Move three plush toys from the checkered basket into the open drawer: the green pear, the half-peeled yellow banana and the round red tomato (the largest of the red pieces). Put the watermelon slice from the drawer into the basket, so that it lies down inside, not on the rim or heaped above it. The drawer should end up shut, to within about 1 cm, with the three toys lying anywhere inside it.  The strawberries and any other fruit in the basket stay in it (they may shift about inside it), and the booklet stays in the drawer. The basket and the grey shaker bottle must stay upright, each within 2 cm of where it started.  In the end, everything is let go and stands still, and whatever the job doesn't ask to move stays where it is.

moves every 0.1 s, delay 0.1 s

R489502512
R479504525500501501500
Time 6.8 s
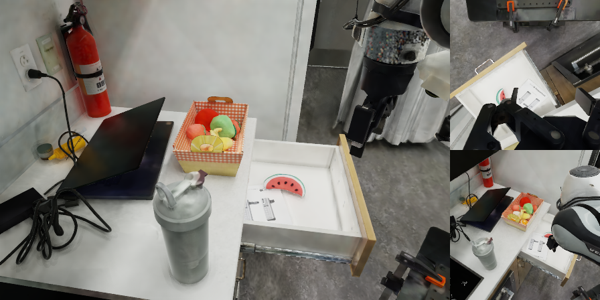C536 R568582367505600502433505426088e653494288

R463507543501501502500
R452510558
R445512568500502501500
R442514573500502501500
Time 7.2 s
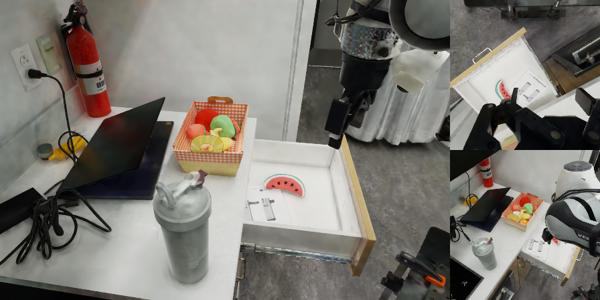C536 R558583376502600504432504426088e645492296

R440515576
R439514576500501501500
R439513576
R439512576500500502500
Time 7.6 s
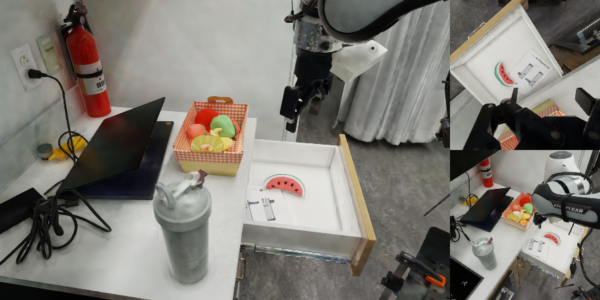C536 R542587395500600504430503428088e627491313

R438512576
R438512576501500502500
R437513575500500503500
R437513573
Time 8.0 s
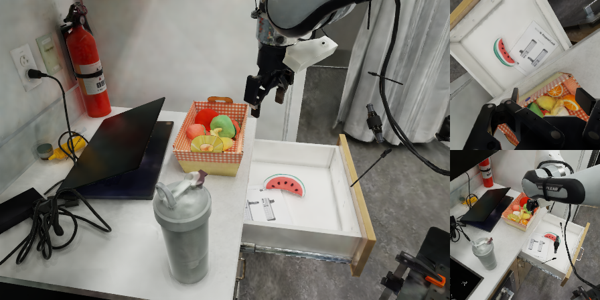C536 R526590416498600506429503429088e611497330

R439513571499500502500
R440512569498500502500
R447510561
R454509553498500502500
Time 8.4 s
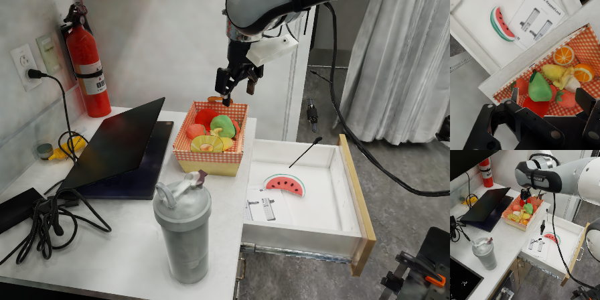C536 R509594436495600508428502430088e596511345

R469506536
R481503521
R490500510
R495497503
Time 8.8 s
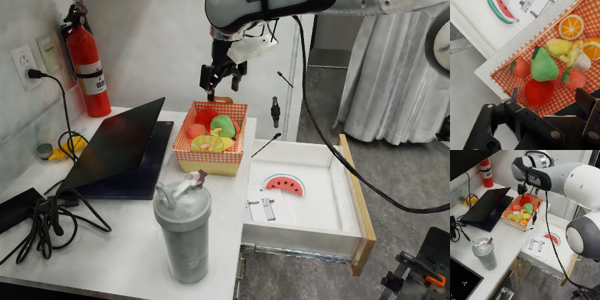C536 R501597446494599508428501431088e588524354

R498496501
R500497499
hold
hold
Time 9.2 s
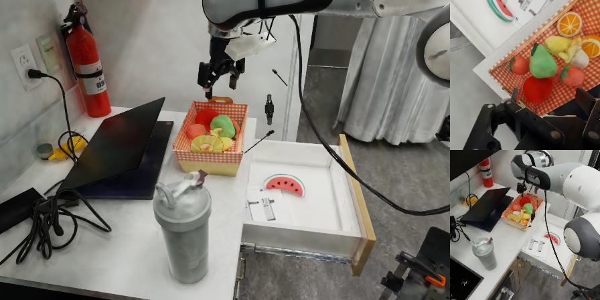C536 R499596447494600507428500431088e587527355

R502502500
R501502500
hold
hold
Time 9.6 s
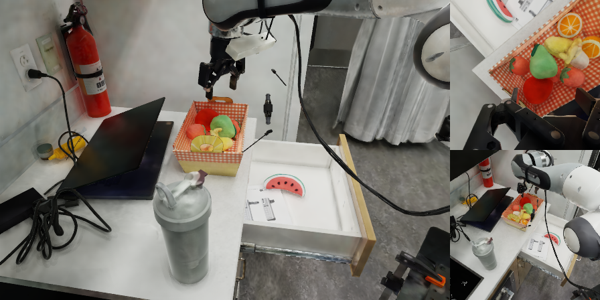C536 R500596447494600506428500430088e587527356

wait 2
R501513496500493500500
R503526492501486500500
R502542492501487500500
R500552493501492500500
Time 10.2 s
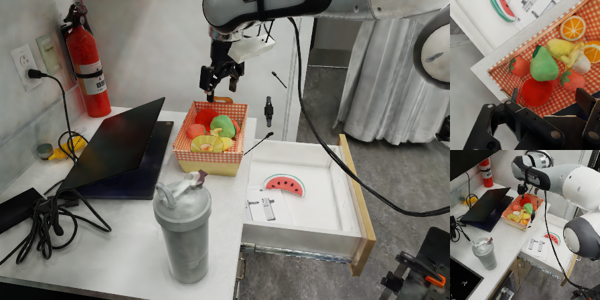C536 R500599446494600505434500425088e587528356

R499550494501496501500
R498545497
R497538498
R497533499
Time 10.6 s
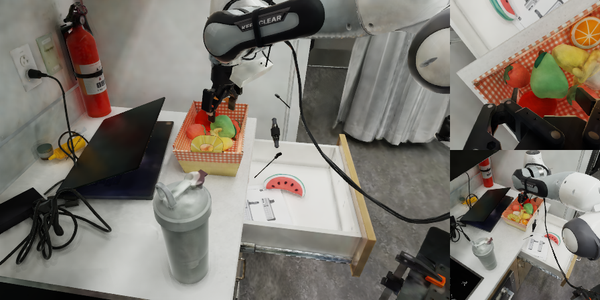C536 R500614446495600505437500422088e586529357

R497521498
R497512498
R498504498
R498501498
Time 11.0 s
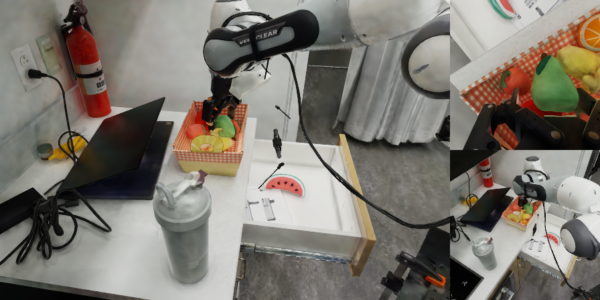C536 R500621446495600505437500422088e585531358

R498500498501499501460
R498500498501499501460
R499501498501499501460
R501501498501500501460
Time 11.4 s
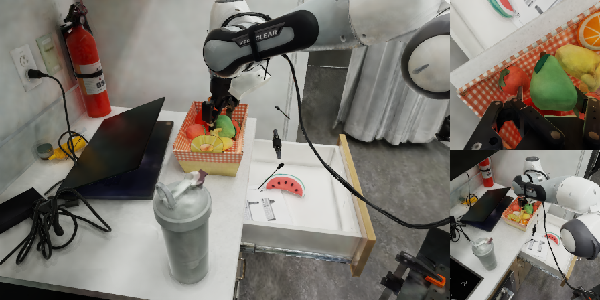C536 R499621446494600505438500422071e585531357

R503500499501500500460
R505498499500500499460
R505498498500500499460
R503499499500500499460
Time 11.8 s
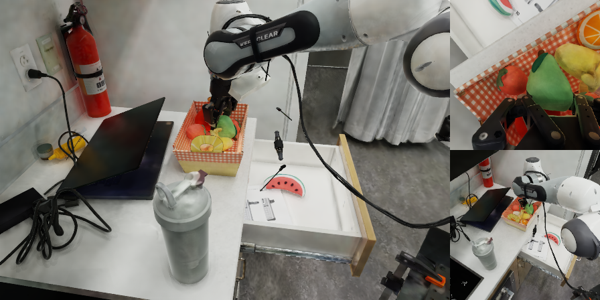C536 R499621446493600505438500422050e586531357

R502499499500500499460
hold
hold
hold
